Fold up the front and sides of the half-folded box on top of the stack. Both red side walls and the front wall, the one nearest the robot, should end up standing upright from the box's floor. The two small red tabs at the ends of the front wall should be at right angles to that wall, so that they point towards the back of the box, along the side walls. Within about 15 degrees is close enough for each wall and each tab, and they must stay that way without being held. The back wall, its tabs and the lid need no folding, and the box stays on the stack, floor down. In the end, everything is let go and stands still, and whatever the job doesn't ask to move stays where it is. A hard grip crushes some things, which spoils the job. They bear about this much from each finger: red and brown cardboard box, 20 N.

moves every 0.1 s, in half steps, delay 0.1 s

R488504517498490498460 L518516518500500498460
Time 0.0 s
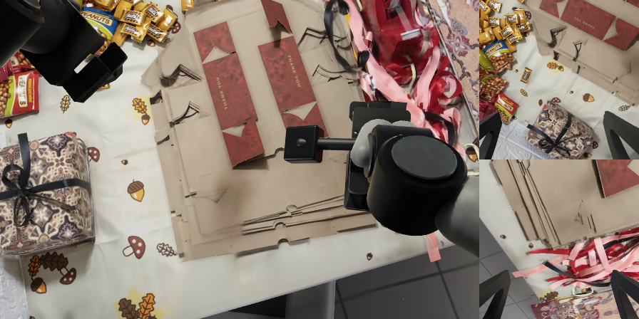C577 R529649279502600502511498599089e576562220 L447609308502597526566518427090e398532243

R469510531496478498460 L538532534500502498460
R456512541496472498469 L551546543498502496460
R464506520496480500489 L536532522498504498460e545494528
R468508521496480498500e480498536 L533530527500502498460e548490521
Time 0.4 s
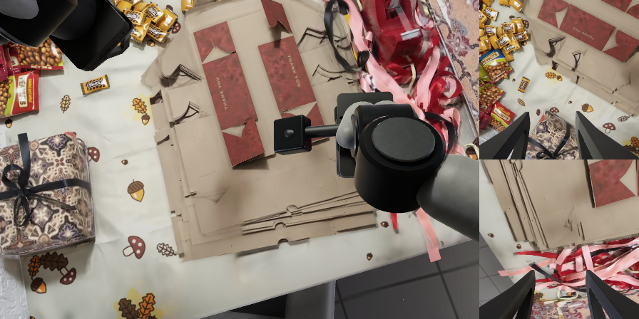C577 R525651285504600501500499600044e574564226 L452615314504597524567515427033e402535249

R469512529494474497500e476498543 L540526536502504500475
R462508538496472496500 L555528543502504496495
R455506537496470498500 L551546531498504496500
R457512535494468497500 L546552536498502496500e550524539
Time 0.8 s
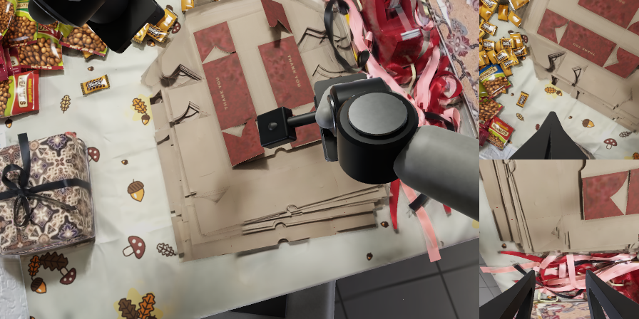C577 R521653291507600499484502599044e571565233 L458620321506597525567515427000e410536255

R467512528496474496500 L539540530e547514527
R465510528496472496500 L541540528498504496500
R463514532494466497500 L548542535499504494500
R470512525496474496500 L537536526
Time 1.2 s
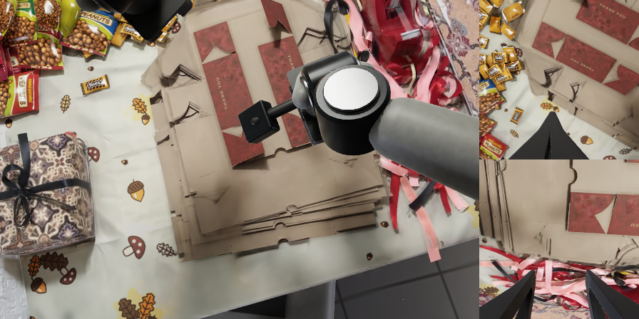C577 R516655298511599498466506594044e567567240 L465628329509597524567512427000e418540262

R468512523496472496500 L536542516496504496500
R465514528493464495500 L539544528
R461516534493460495500 L544546536499504494500e549536525
R461516532493460495500 L547554525497506494500e549538523
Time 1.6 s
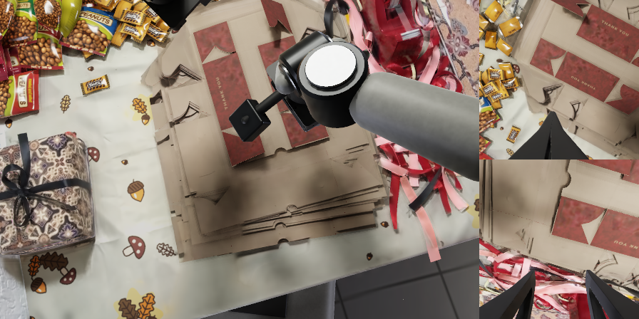C577 R511658303515599497447511584044e562570246 L470636335511597523568509427000e424547267

R465518528491460495500 L539548526498504496500
R468520525491460495500 L539546524497502494500
R468520521491460495500 L538546518497504492500
R470522517491460495500 L536544516499504494500
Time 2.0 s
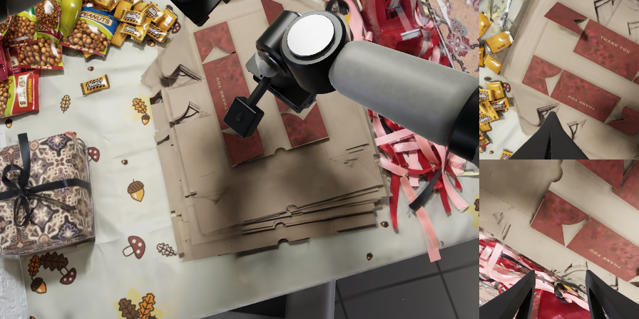C577 R507661310521598498427517566044e555573252 L476645341515597521567506426000e431555271

R471520515493460495500 L532540517499504494500
R473520513493460495500e458504526 L532538515497504494500
R475522511491460495500e458502526 L529536511497504494500
R475518513493458495500 L527536509499504494500
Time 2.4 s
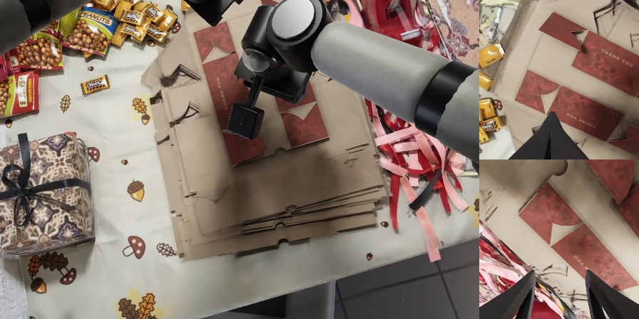C577 R504665313526596499413524543044e549575257 L480653345519596520567502426000e437562273

R475516513496458496500 L527534507499504494500
R475518509494460499500 L523532508497504494500
R479518506494460497500 L521528506497504492500
R478520504494460497500 L521528504499504492500
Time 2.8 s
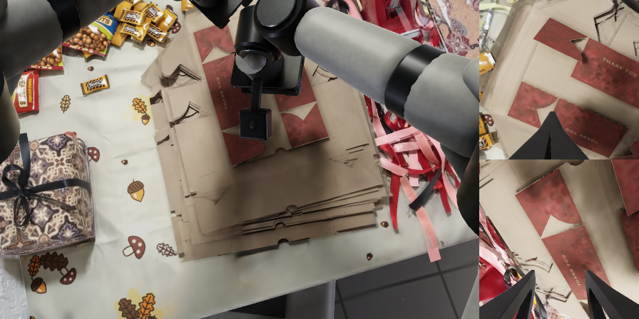C577 R503668316531595503406530516044e542576260 L482659347523596518566498425000e441567274

R478520500492460497500 L519526504499502494500
R480520498492460497500 L518526502499502494500
R482518498494460497500 L518522500499504494500
R481516496492462499500 L516520500497504494500
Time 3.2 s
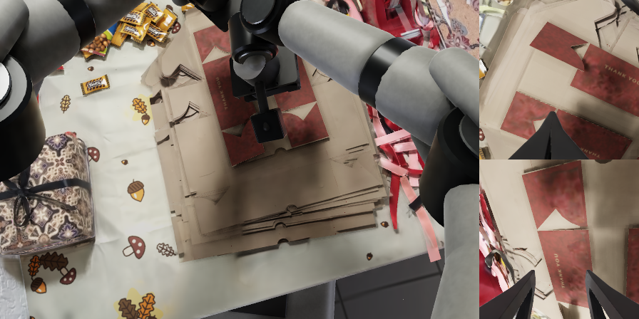C577 R502671318535593508407535489044e536578263 L484665348527595517566495425000e444571274

R483512496494476501500 L512512501
R485506495496492502500 L514510501500504496500
R485504495 L514510499500504496500
R487504495 L512510499
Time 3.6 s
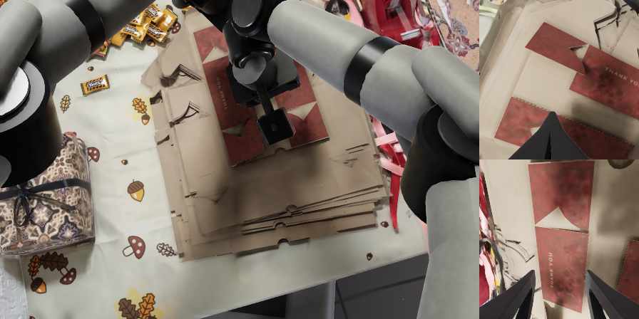C577 R502672318535593510410536476044e534579264 L484668349529594516565492425000e446573274

R487504493 L510510499500502496500
R485504493 L512508499499504494500
R489502495 L512506499499504494500
R492500497 L510504499
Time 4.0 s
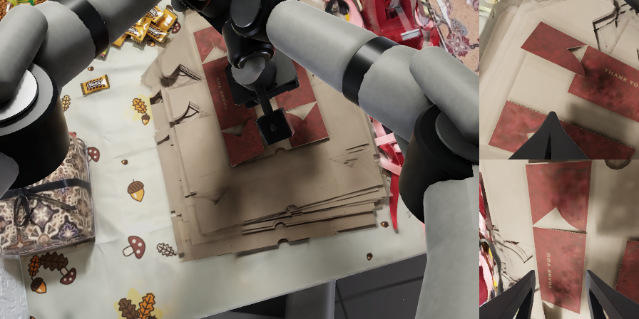C577 R501673318534593510410536476044e533579264 L484670348532594514565489424000e447575274

L510504501499502494500
L510502499
L508502499
L506498499
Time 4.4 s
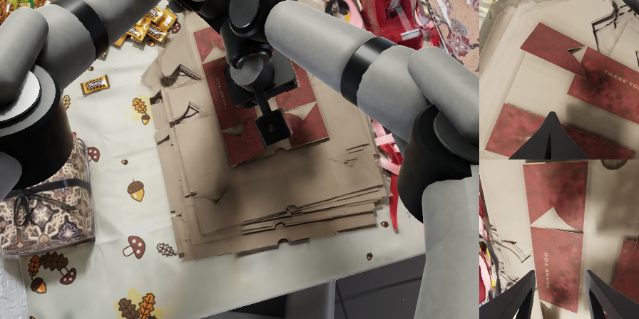C577 R500673317534593510410535475044e533579264 L485671349535593514564487425000e447576274

L508498499
L506498501
L506498501
L506498499
L506498499
hold
R498514500 L512526503
R496524500 L521548504
R496522498 L521546490
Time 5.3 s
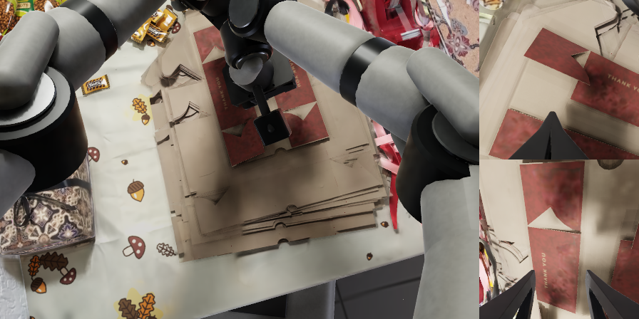C577 R500674317534594509410535475044e533580264 L485672351534593516564489424000e450577274

R496522498500498500500 L526546479496504498500
R496520504 L516538494
R498518502 L492534503
R498520498 L478538498496496504500
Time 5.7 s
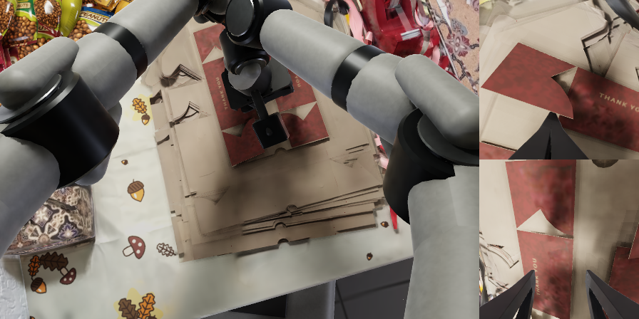C577 R499678317533594509410534475044e531583264 L493679349537592514561487422000e453583275

R496518500500498502500 L481536496496498504500
R498514500 L494522497
R500512502 L495520494
R500510504 L494518497
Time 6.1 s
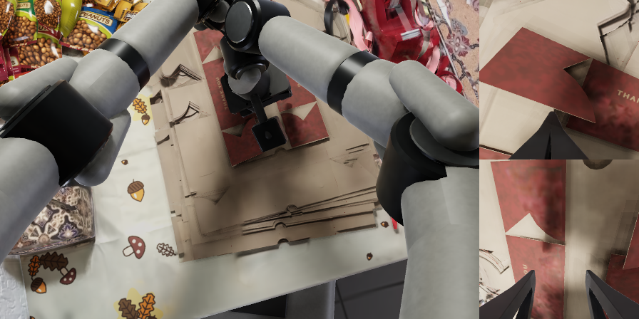C577 R498681317532594509409533474044e530585264 L490684350535593514562488422000e449589275

R500508500 L495514494
R504508500 L495512492
R508508503 L496508496
R513510505 L496508498
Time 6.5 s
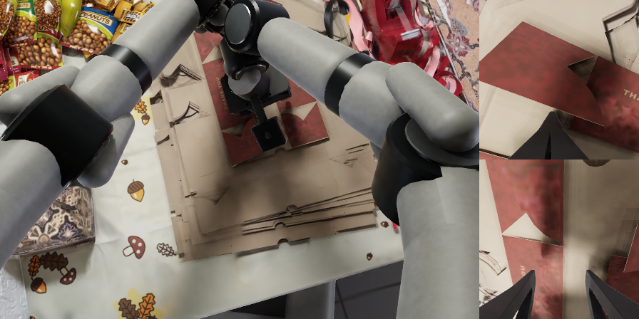C577 R498682317532594509409533474044e530586264 L490686350535593514562488423000e449592275

R515510505 L494510497
R508506503 L493510495
R504504502 L495508494
L495508494
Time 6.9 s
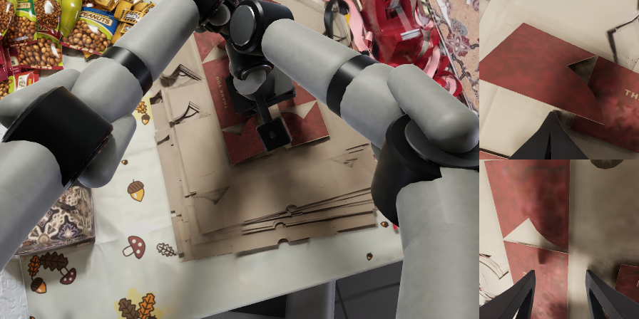C577 R500683318532594509409533474044e530586264 L490686350535593514562488423000e448593275

L495508492
L495508492
L498506496
L498504496
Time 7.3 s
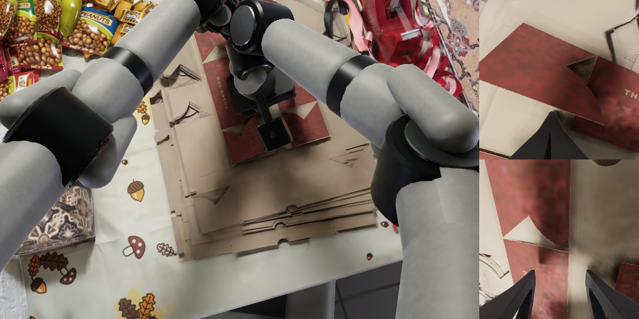C577 R500683318532594509409533474044e530586264 L490686350535592514562488423000e448593275

L496504496
L498504496
L498504498
L498504498
